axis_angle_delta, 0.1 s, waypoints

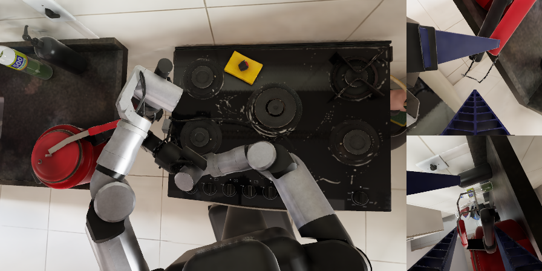R 487 244 109, 82 57 0, -17 25 -95, 61. L 521 171 109, 11 49 -87, 77 51 38, 0. Camera 280 -100 896, 11 12 -99, -31 -94 -15

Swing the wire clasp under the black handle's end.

right rotation: -0.45 -0.89 0.06 0.2; gripper: 2.3
left position: -0.1 0.1 -0.7; rotation: 0.64 0.77 0.01 0.2
